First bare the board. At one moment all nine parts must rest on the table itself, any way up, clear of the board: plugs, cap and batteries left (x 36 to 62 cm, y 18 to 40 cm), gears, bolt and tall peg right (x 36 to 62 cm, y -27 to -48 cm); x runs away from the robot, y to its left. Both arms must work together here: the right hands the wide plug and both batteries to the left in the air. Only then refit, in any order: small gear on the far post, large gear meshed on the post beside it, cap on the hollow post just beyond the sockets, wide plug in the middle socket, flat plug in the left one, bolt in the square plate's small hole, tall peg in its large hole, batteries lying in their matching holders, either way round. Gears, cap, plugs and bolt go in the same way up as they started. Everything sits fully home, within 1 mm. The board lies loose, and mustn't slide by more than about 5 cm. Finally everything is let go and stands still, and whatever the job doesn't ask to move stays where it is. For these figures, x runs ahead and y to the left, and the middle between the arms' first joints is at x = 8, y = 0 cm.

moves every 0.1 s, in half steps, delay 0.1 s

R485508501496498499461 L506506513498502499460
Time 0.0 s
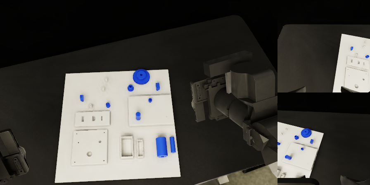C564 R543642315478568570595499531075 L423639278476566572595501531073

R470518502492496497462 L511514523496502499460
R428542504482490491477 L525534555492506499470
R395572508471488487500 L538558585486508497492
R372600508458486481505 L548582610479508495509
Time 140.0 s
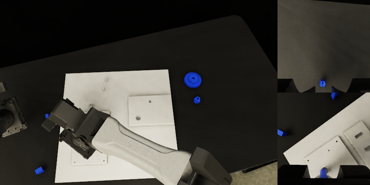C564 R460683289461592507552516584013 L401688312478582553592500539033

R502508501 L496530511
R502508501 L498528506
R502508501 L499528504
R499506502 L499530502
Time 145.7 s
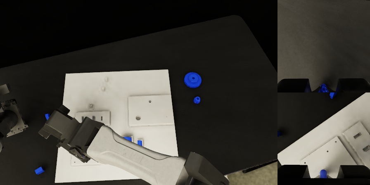C564 R460686290467593517553503585013 L400692314477582553592500538011

R500510500
R500510500
R499510496
R498510495
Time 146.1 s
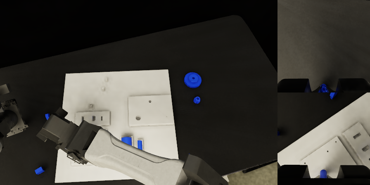C564 R459686289468593520553499585013 L400692314477581553592500538011

R498510495
R498510495
R498510495
R498510495
R499510496
R499510496
R498510495
R498510495
R498510495
R498510495
R497502497499500502507 L500500500
R499494497 L500502500
R499492497500500500527
R499490497500500500527
R498486495499500502516
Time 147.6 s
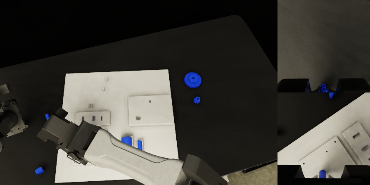C564 R460688290471593522553497585043 L400692314477581553592500538011

R493470495498500506500
R492444493499498510500
R493428491497498509500
R493392489497498509500 L500490500
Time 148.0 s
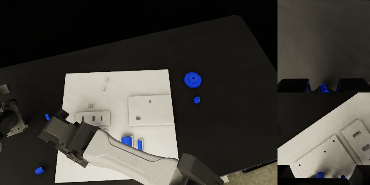C564 R461689291472593522554496584040 L400692314477581553592500538011

R496360488497498509500 L500478500
R510360491497500508511 L502444501
R529376491494502504511 L504412501502500501490
R571420508496510501505 L523392514504506499490
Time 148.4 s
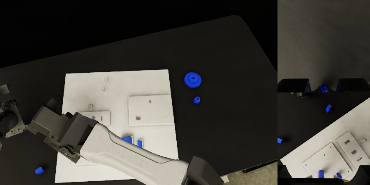C564 R457673292467591525554496584052 L401692311480585548592500538011

R601444527497518501500 L539374535515510499490
R636452559502528507500 L577378559522518497490
R641440588510534519500 L619394576526526492490
R631426604520536528500 L656414587528534487490
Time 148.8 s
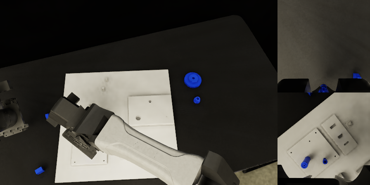C564 R478677299479595525564494577051 L409685311484588546594500533011

R615422606527534533500 L672424590528536480490
R608428604528532533500 L670428590530532477490
R606436601527528531500 L665430592530530475490
R612440603527528526500 L647440588526526475490
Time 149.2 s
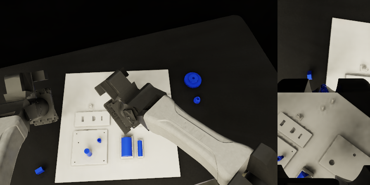C564 R500675316480591537581493558051 L435681319502586550599490513011

R614442604527528525500 L635456580521524476490
R615442600527526525500 L602472566517518481490
R614442598529524525500 L573482551514512484490
R612438597530524523500 L544488543515504488490
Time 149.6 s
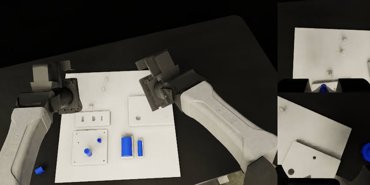C564 R520677331486587547591493541051 L451681325514585551598483502011

R611436599530524523500 L528492542517500489490
R596444593530520523500 L521492542520500492490
R586462588528516523500 L519496543520500492490
R553496567522506521500 L519494543520500492490
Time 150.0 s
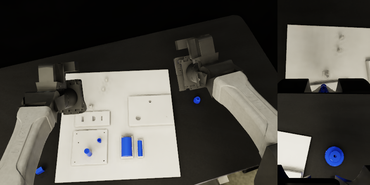C564 R546675348495580559598494516051 L453684325516585550598481501011

R526532547516500516500 L518484545522500493490
R496538524510492514500 L517480546522500493490
R482532509506488513500 L517478546521500495490
R476500507508486513500 L517476546521500495490
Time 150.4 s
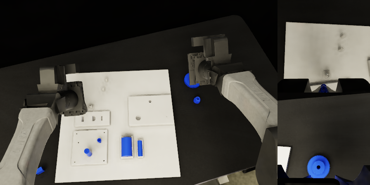C564 R552683353497579561599495511051 L453685325516585550598481501011

R478476509512486513500 L517476546521500495490
R478466509511488512500 L517478542519500494490
R480468503509488512500 L513480536517502495490
R481470500507488511500 L509484529511500498490
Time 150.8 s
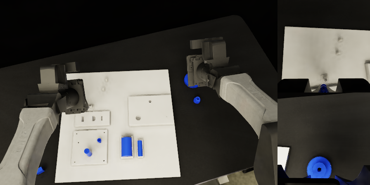C564 R551685355496578563599496511051 L455684327518583553598479500011

R482470498507488511500 L503486520509500499490
R484472497505488510500 L499488515
R488472498506492508500 L499486510
R494468500506494506500 L498488506
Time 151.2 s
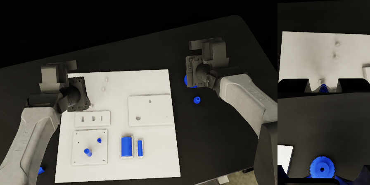C564 R549686354492578562599499515051 L456683330519581556597478500011

R497470501506498502500 L497494503
R499478502 L498498499
R502492501
hold
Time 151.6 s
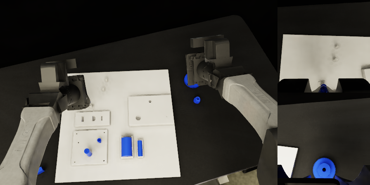C564 R549682355489575565599500517051 L456682331519580557597478499011

R502504501
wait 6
R502510507 L499504497
R501518515 L499510497
R501532522 L499518496
R501546528 L498526493
R500552523 L498530493
R501546522 L500536489
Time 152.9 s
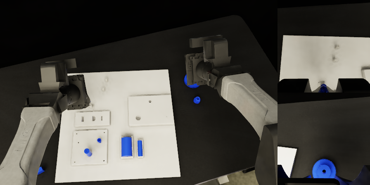C564 R548686355489577563599500517051 L455683331519579558597478499011

R501528522 L500532489
R501516522506500500500 L500526489
R502516518 L499522491
R502518513 L500522489
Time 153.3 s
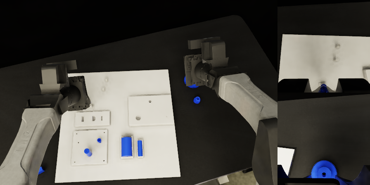C564 R548687357489576564599500517051 L455684331519579558597478499011

R502520511 L500524489
R503520510 L500524489
R502520507 L500520489
R503514503 L499510496
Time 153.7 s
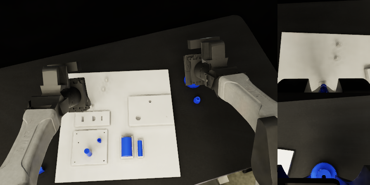C564 R548688358489576564599500517051 L456686330519580557597478499011

R501506503
hold
hold
R501502496
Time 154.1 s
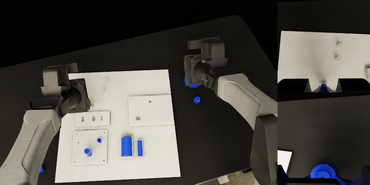C564 R549689359489575565599500517051 L456686330519580557597478499011

R499502496
R499504496
R499502496
R499504496
R499504496
R499502496
R501502498500500500482 L503502499
R500502500500500500482 L506502500
R501502498500500500478 L513502500
R501502498500500500484 L517504500
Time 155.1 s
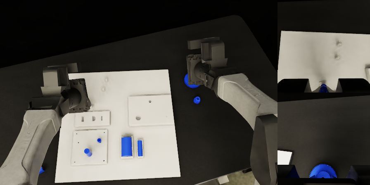C564 R549689359489575565599500517032 L456686330519580557597478499011

R500502500500500500485 L520504498
R501504498500500500487 L519502500
R501502498500500500487 L517500500
R501502498500500500487 L517500500
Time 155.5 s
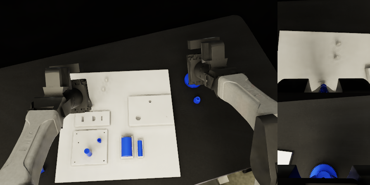C564 R548689359489575565599500517030 L456687330518580557598479499011

L515502499499500502490
L513504498500500506490
R501502496 L510508497500500513490
R501502496 L506508496500500517490
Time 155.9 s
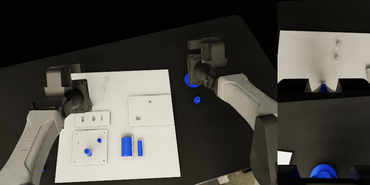C564 R548689359489575566599500517030 L456688330516580557598481500011

R501502496 L504506495500500517490
R501502496 L499506496500502517490
R501502496 L502506494500502513490
R501502496 L502506494500502511490
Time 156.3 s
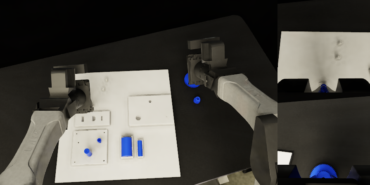C564 R548689359489575566599500517030 L456688330511581558599486500011

R501502496 L502506494499502508490
R501502496 L502506494500502506490
R501502496 L502506494498502506490
R501502496 L502506494498502506490
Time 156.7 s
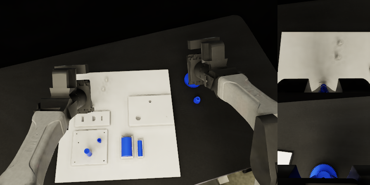C564 R548689359489575566599500517030 L456688330511580558599487499011

R501502496 L502504494498502506490
R501502496 L502504494
R501502496 L502506494
R501502496 L502506494
L502506494
R501502496 L502506494
L502504494
L501504496
L500502500501500504490
L500502500500500506490
L500504500499500508490
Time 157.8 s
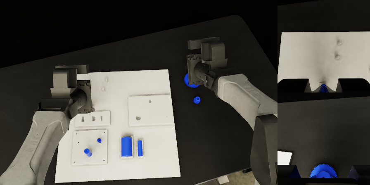C564 R548689359489574566599500517030 L456688330510581558599489499011

L500504500499500510490
L500504500500500513490
L498504499499500515490
L498506499499500515490
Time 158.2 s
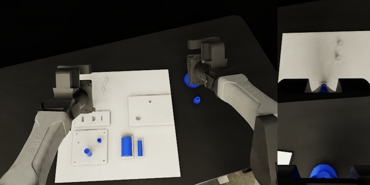C564 R548689359489574566599500517030 L456688330506581559600494499011

L500506500497500514490
L500508500498500512490
L500508500497500508490
L500508500
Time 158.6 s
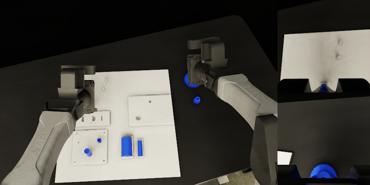C564 R548689359489574566599500517030 L456688330501581559600499499011

L500508500
L500508500
L500508500
L500506500
L500506500
L500506500
L500506500
L500506500
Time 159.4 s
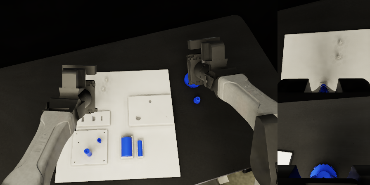C564 R548689359489574566599500517030 L456688330501581559600500499011

L500506500
L500506500
L500506500
R500502500 L498500499500500500507
L494496498
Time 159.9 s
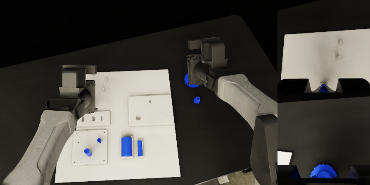C564 R548689359489574566599500517030 L456688330501581558600500498011

R500490500 L494494500500500500527
R500476500502500501490 L494492500500500500527
R496440499 L494488500501500498518
R491404501 L495472502
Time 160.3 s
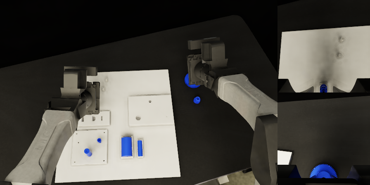C564 R549689358489576564599500517030 L456691329501583556600501498039

R464384506508494503490 L494446504507498498500
R437366522518490504490 L494432504507498498500
R383372531531482509490 L493398502507498498500
R338386532538474511490 L495368502510498497500
